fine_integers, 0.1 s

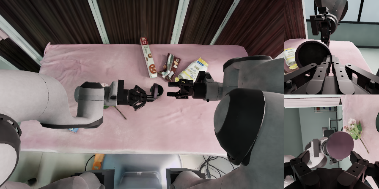R 422 -164 220, 11 99 -7, -7 -6 -100, 85. L 390 -77 191, -2 -98 -19, -100 1 4, 4. Camera 119 -53 857, 40 2 -91, -2 -100 -3
42180,-16374,22040,-16341,1424,-367,8467,39014,-7717,19142,13596,-13218,10718,370

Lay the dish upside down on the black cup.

41238,-15487,21892,-15924,805,-435,8496,40328,-7962,21670,12473,-12458,11919,47
